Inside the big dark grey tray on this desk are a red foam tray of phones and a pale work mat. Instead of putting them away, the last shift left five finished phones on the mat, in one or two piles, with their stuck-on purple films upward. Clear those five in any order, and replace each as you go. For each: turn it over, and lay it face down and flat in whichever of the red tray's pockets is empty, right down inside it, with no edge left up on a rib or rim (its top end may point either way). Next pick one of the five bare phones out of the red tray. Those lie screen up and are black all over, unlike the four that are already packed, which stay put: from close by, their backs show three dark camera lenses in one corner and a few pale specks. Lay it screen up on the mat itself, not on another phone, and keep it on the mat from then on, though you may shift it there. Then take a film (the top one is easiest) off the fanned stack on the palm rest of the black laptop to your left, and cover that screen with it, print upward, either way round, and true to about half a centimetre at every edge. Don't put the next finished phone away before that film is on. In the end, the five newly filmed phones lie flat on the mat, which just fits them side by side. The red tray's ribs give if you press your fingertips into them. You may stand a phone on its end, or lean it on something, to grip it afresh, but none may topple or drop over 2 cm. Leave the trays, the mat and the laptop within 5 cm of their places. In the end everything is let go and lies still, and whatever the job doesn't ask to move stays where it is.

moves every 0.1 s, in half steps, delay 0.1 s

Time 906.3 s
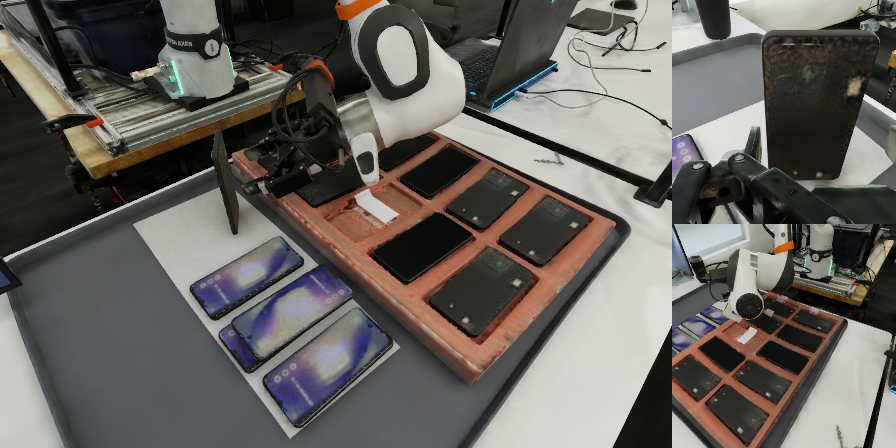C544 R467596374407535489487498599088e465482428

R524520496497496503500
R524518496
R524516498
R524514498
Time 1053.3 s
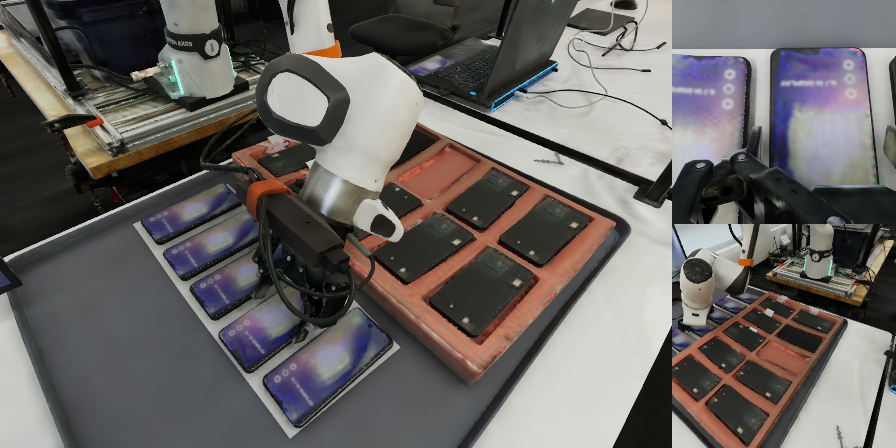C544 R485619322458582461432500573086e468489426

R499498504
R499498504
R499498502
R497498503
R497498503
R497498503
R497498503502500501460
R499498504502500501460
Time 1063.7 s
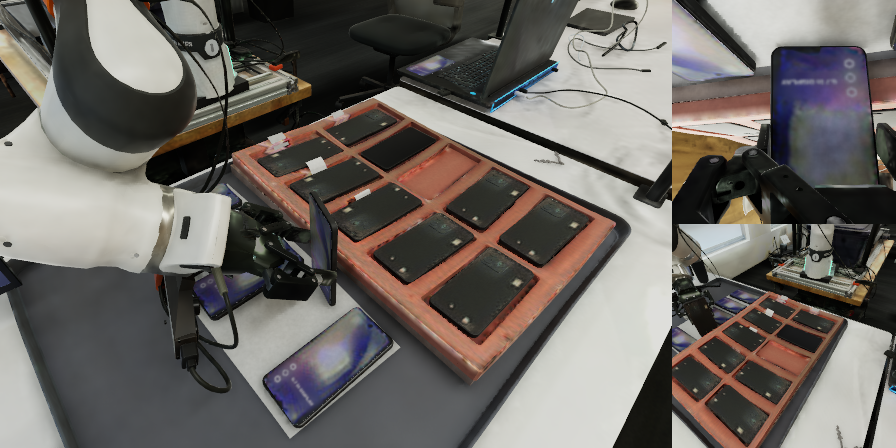C544 R502602338575557533460500592075e415498409

R500504498
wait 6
R500504500500500502514
R498504500500500502513
R500504500500500502513
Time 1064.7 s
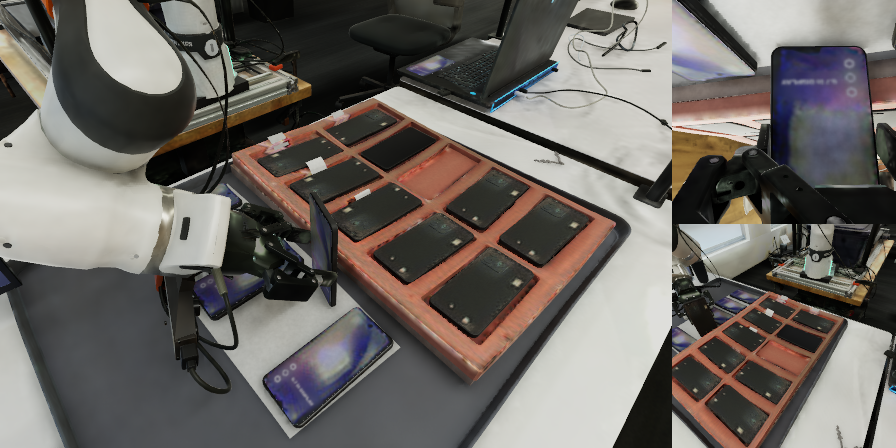C544 R502603337576557532460501592081e415498408

R499500502500500502506
R499496504
R499492504
R497492505
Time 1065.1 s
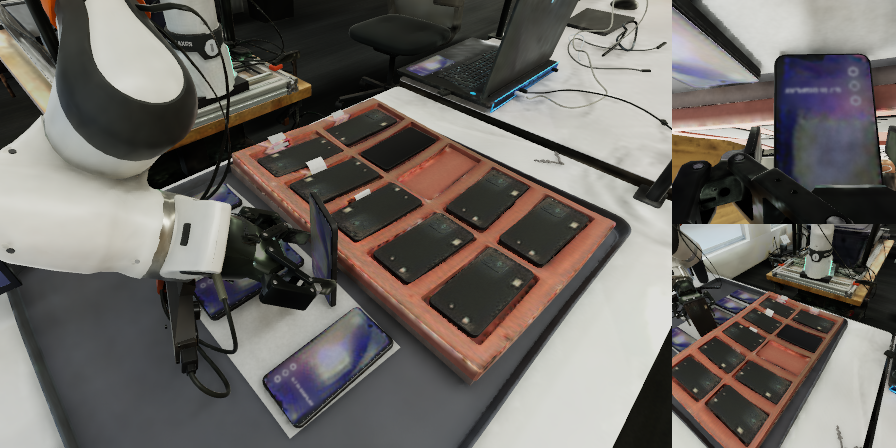C544 R502604337576557532461501592088e415499408

R497492505
R496494507
R496494507
R496494507
R482484502500498508500
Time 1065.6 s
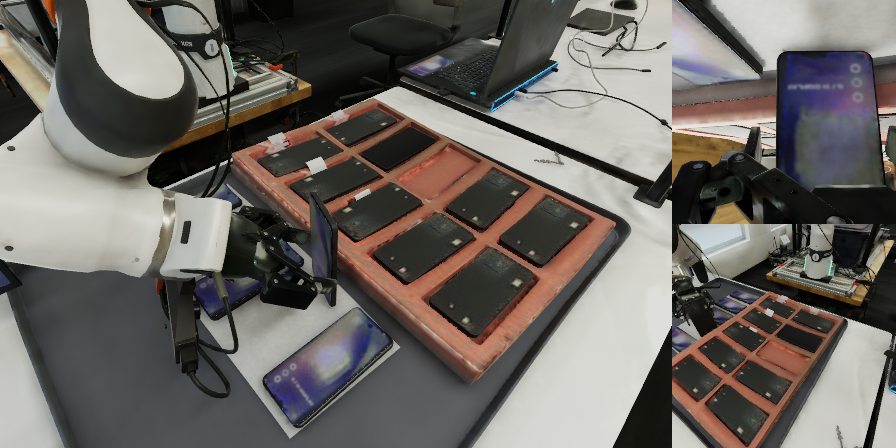C544 R502603337576558531461501592088e415498409

R469472499497498515500
R462454497492498529500
R458440497487498540500
R468432505485498549500
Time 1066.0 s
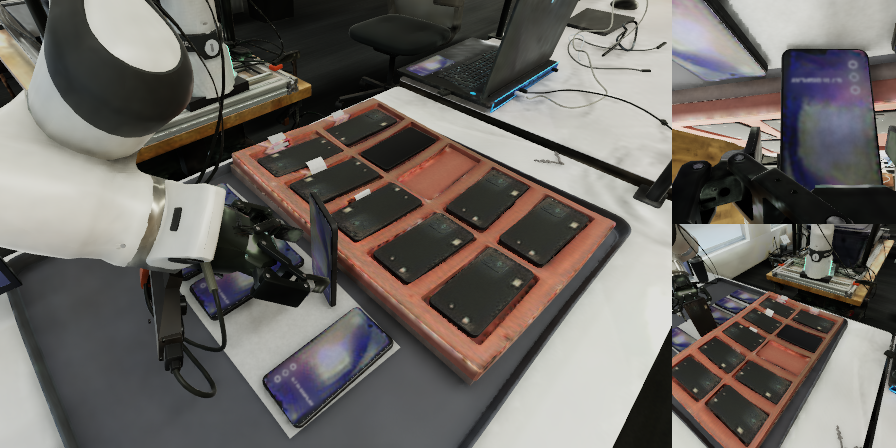C544 R498598334570565530459502591088e417492411

R479432509480500554500
R486438511478504556500
R489444515478504556500
R485446514478506554500
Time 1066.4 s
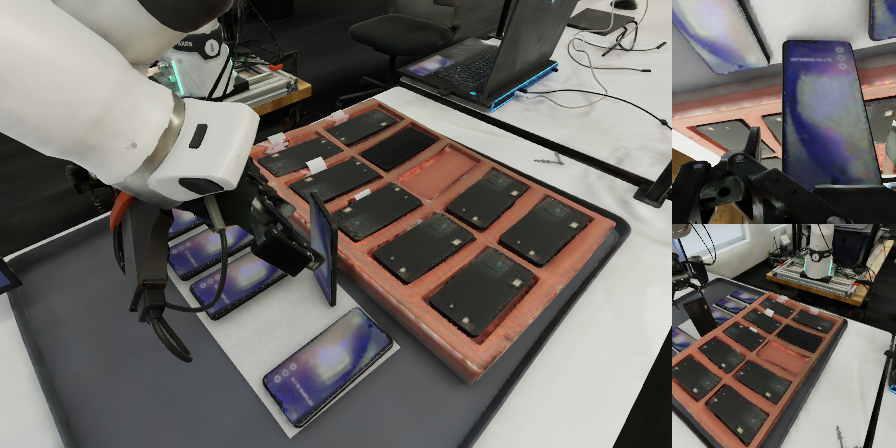C544 R497586334547586522457500590088e426477419

R482448512477506553500
R482452510477506553500
R484454510477506553500
R499470515475506551500
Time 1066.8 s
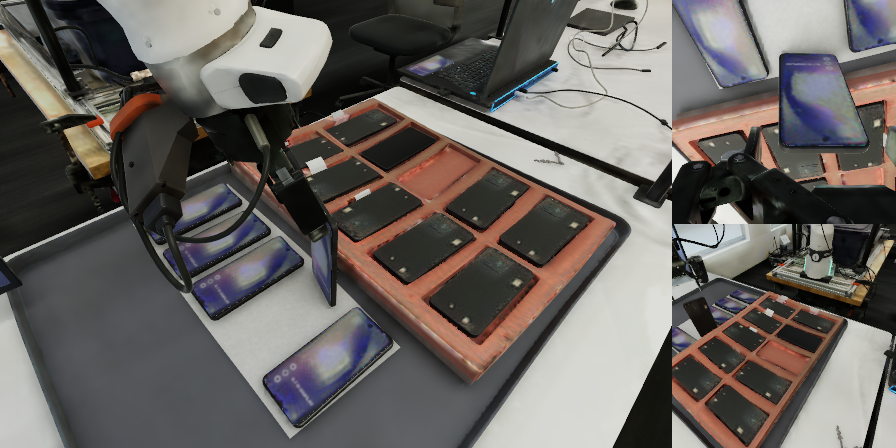C544 R496577334525596512457500590088e434469427

R513484520477504551500
R524500525476504549500
R533510525476504549500
R533514527478504548500
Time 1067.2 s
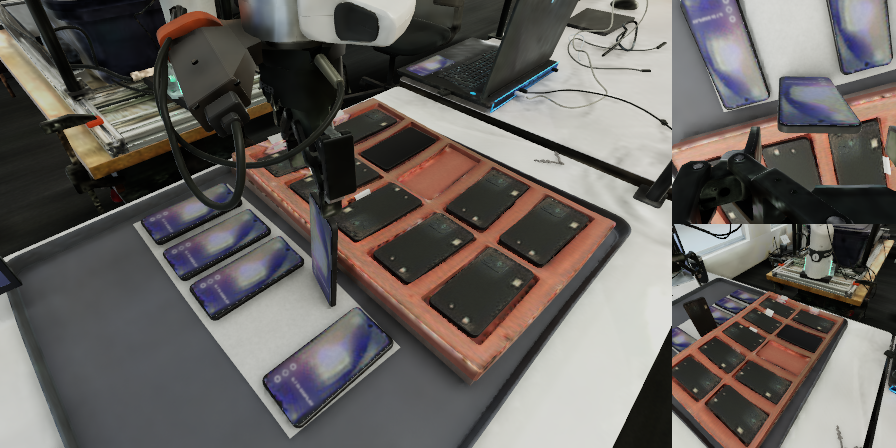C544 R500573336498600499457501590088e443465433

R533514527479506550500
R530516524481506550500
R531516517479506550500
R524532507479506550500
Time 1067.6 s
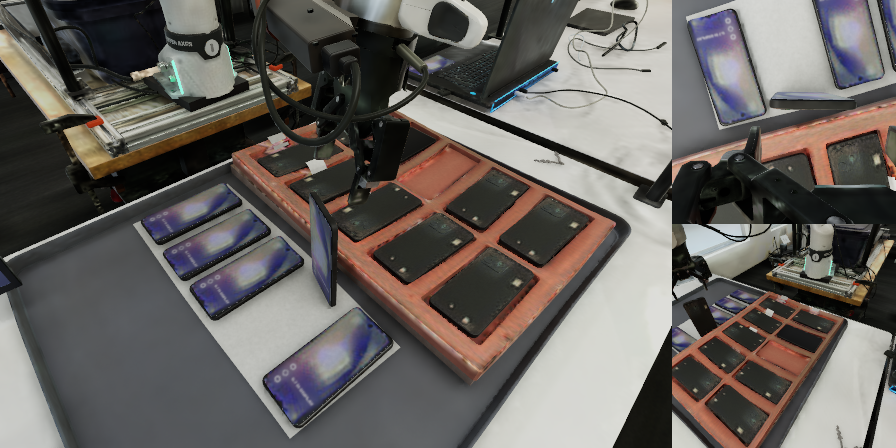C544 R506573341473595486457501590088e453466436

R516550498479504550500
R510568491481504550500
R505578486481506550500
R505582486479506550500
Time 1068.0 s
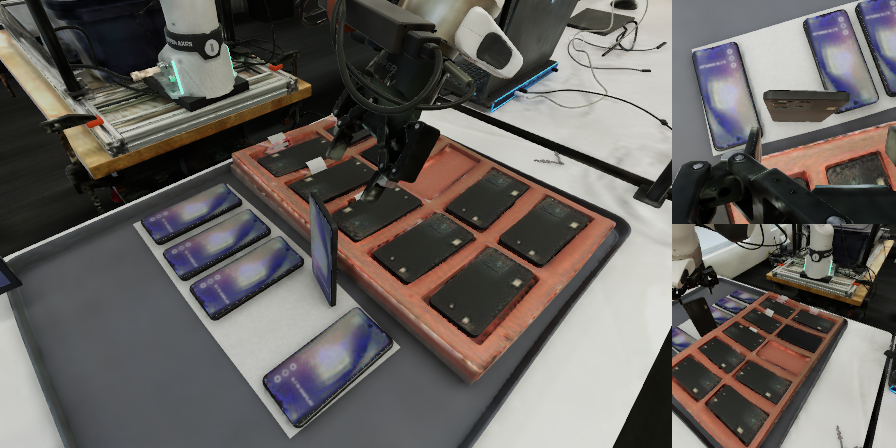C544 R507577342450583476457500590088e464472436

R507582486479504550500
R509580488479504550500
R510576489479504550500
R510562489484504537500
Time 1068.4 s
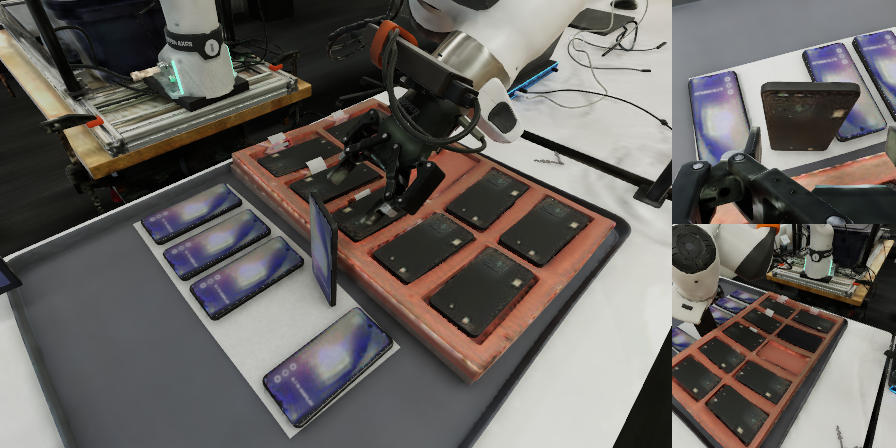C544 R506585342430564468458500591088e475484435

R510560489485504532500
R506554490488504527500
R504550491488504527500
R503548493491504523500
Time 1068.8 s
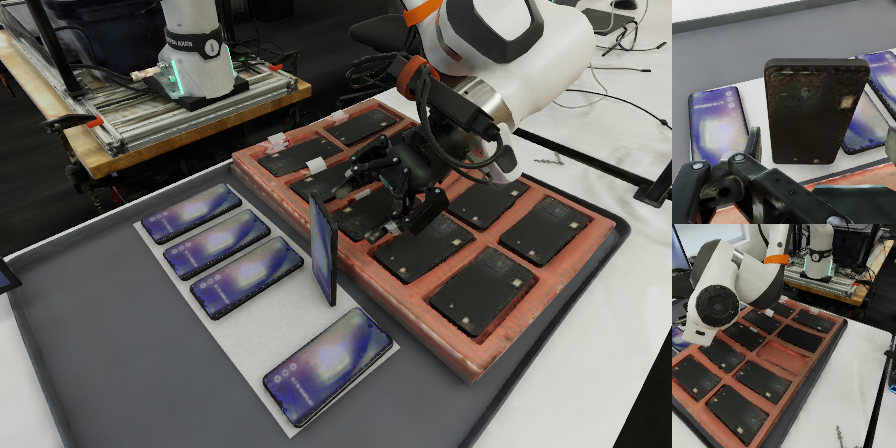C544 R507590341422550464458500591088e483495435

R503548497492504520500
R504548499492504518500
R502546500492504518500
R502544500493502516500
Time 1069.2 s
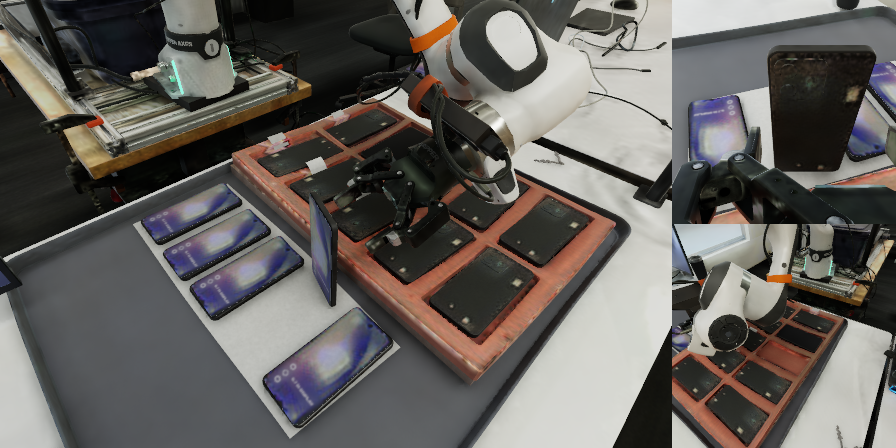C544 R507592341417541462458500591088e487504436

R502544500495502514500
R500542502497504513500
R499538502498504509500
R499536502499504506500
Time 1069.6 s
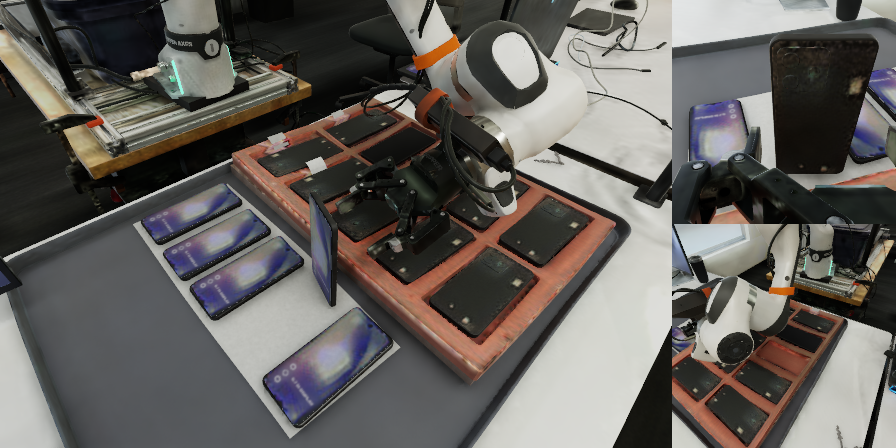C544 R508594340415536461458501591088e489509436

R497532503
R497530503
R495530503
R495530505
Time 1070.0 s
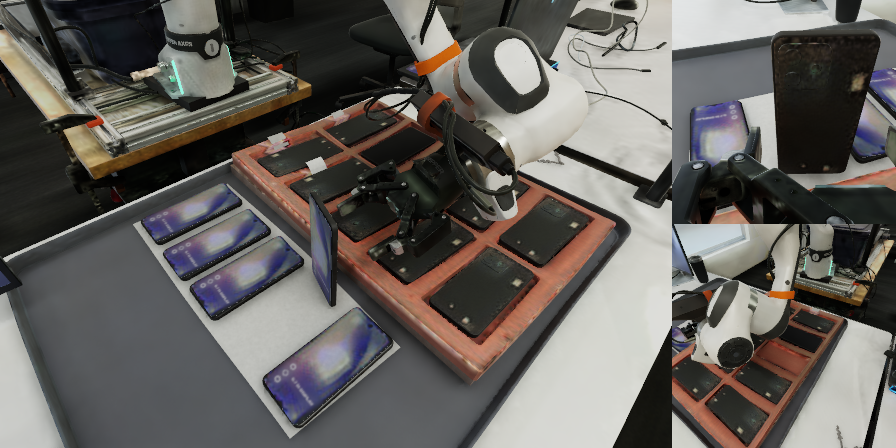C544 R508594340415535461459501591088e489512436

R495530505
R497522503
R500512502
hold
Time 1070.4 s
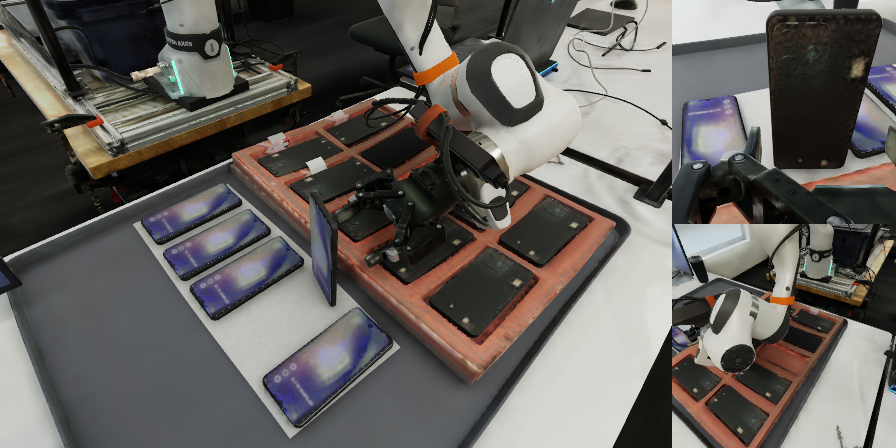C544 R507599341414533462459500591088e490515436

hold
R500496502
hold
R497500503
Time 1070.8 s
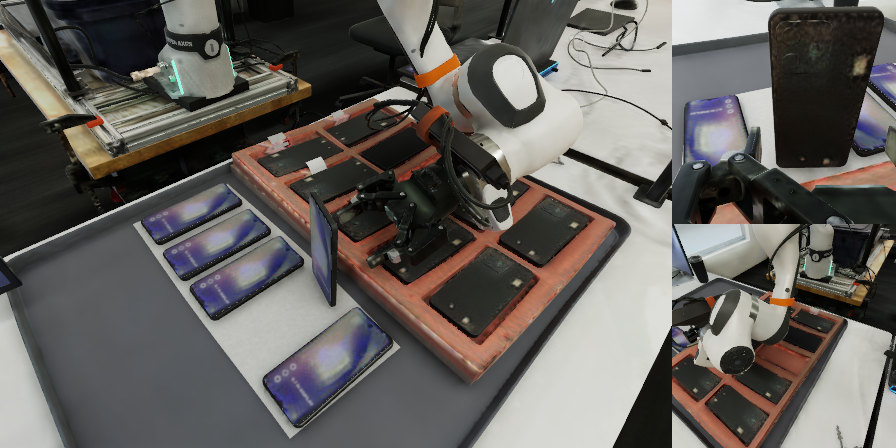C544 R508598340414533462459501591088e490516436

R497500503
R497500503
R497500503
R497500503
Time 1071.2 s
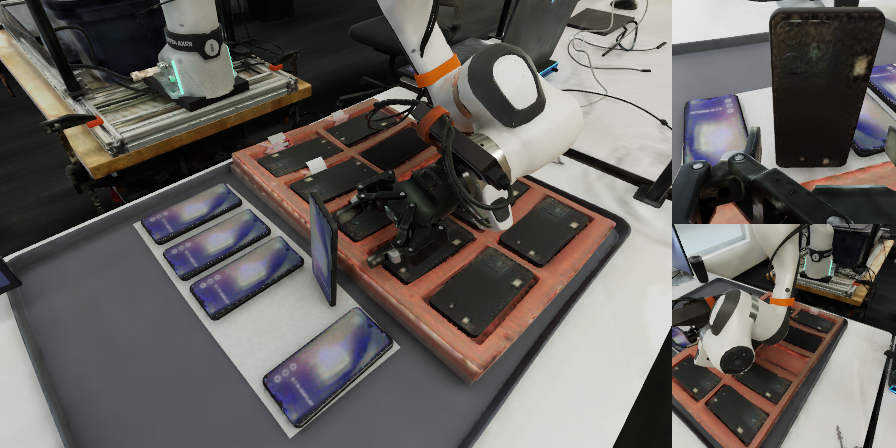C544 R508598340414534462459500591088e490516436

R497500503
hold
hold
hold
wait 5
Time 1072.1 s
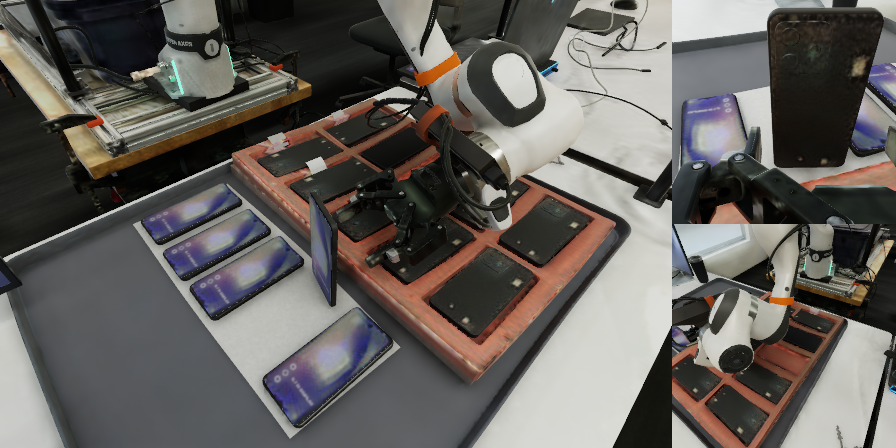C544 R507598341414534462460499591088e490515435

hold
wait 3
R490506494
R479510489
R478510487
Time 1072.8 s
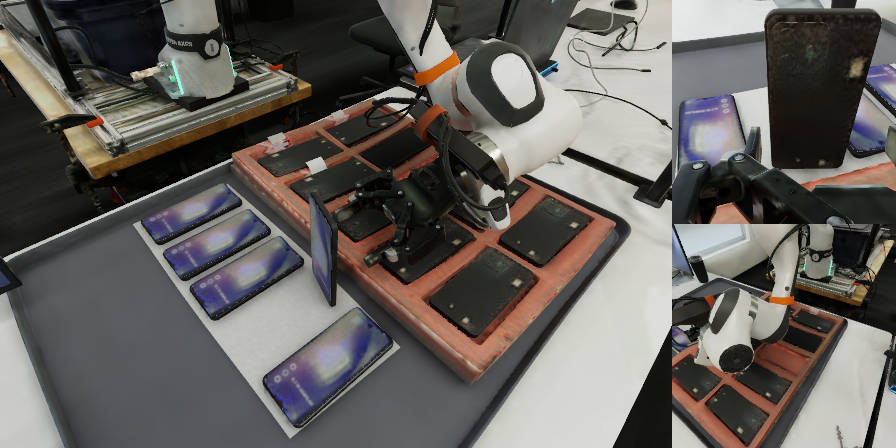C544 R506598341413534463460498592088e489514435

R476510483
R477510481
R479508482
R482508484
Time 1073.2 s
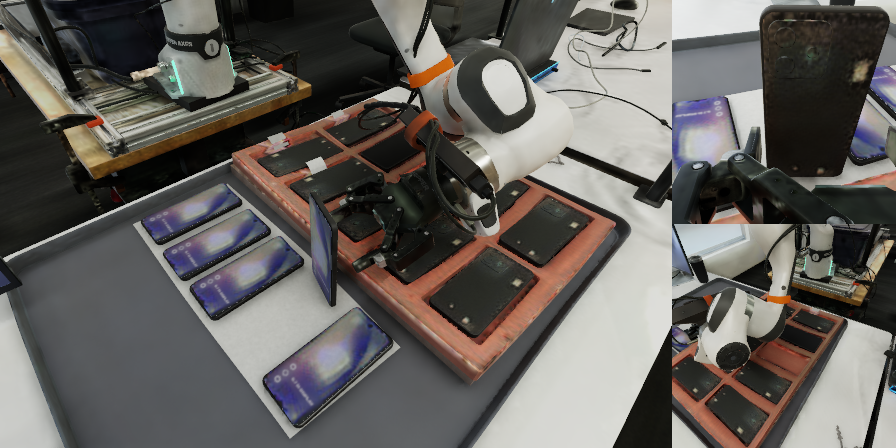C544 R503600340413534464461497592088e488514434

R484506483496496499500
R488504484494496499500
R488504482494496499500
R486504483494496499500
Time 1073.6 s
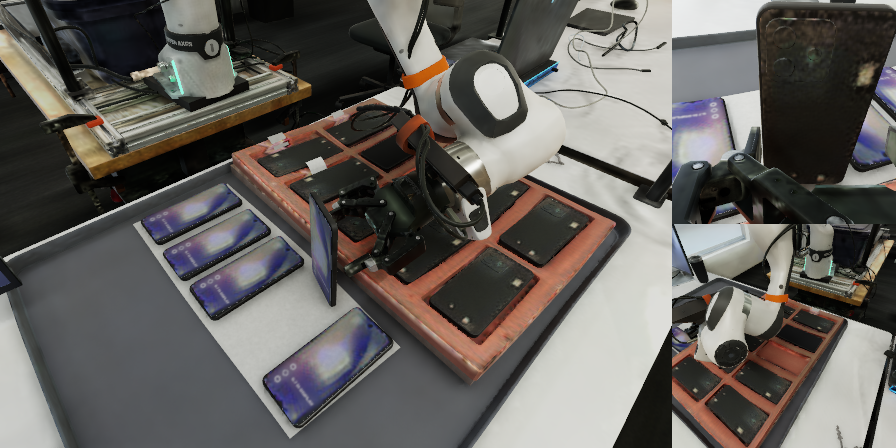C544 R501601339413534464461496592088e488512434

R490504482494496499500
R494502483494496499500
R498500484493496497500
R501498485493496497500
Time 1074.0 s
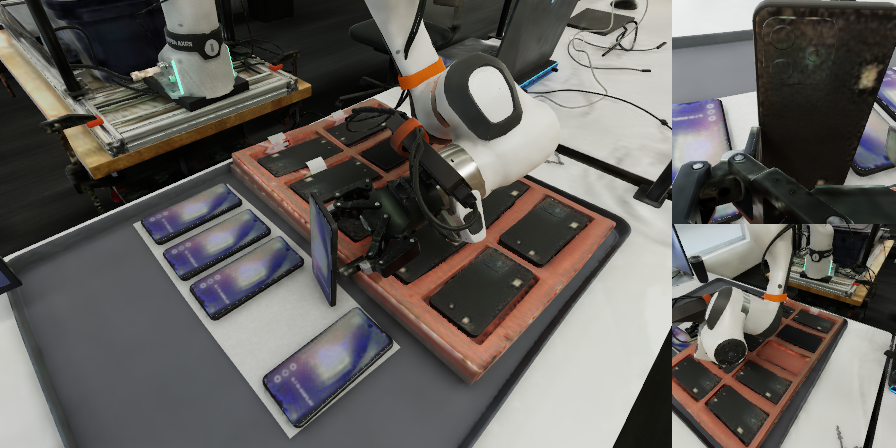C544 R499601339413535464461496592088e487512433

R501498485494496499500
R499498486494496499500
R499500486494496499500
R500500490
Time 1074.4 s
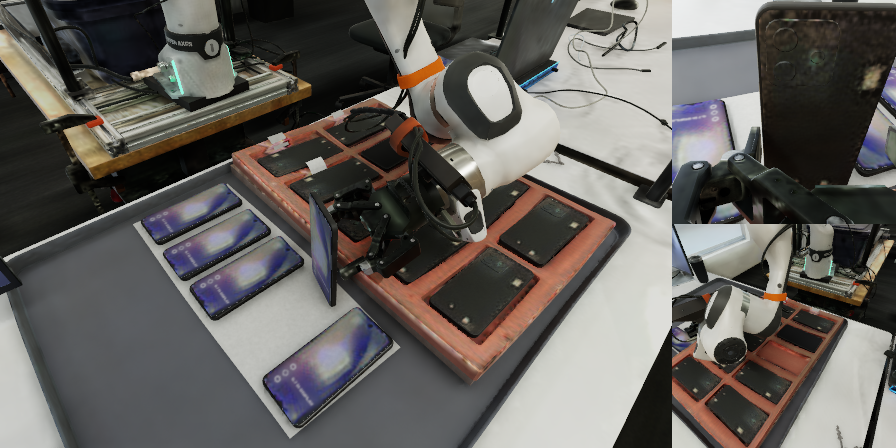C544 R499601338414535463460498592088e487511433

R501498494
hold
hold
hold
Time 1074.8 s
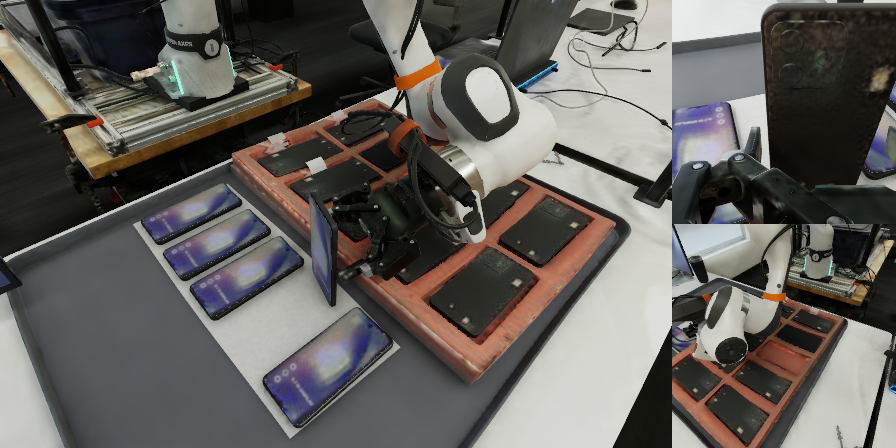C544 R499601337414534462459499591088e487511433

R500500502500500500460
R500500502500500500460
R500502502500500500460
R500502502500502500469
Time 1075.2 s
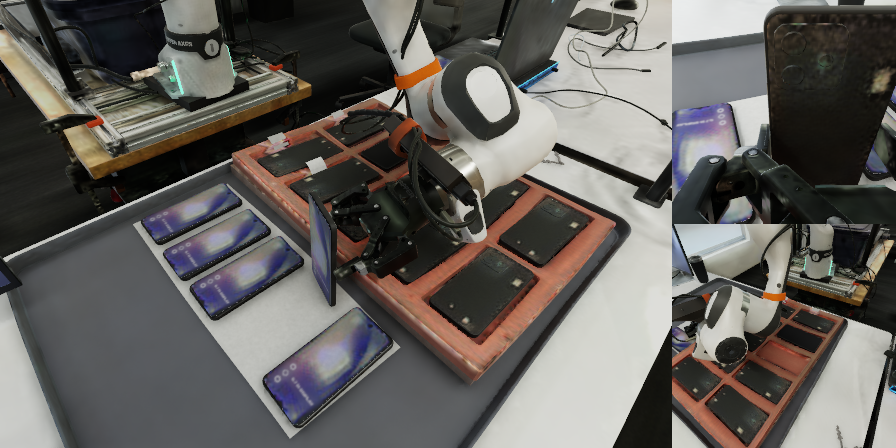C544 R499601337414534461459500591075e487511433

R500502502500502502469
R500502502500502502469
hold
hold
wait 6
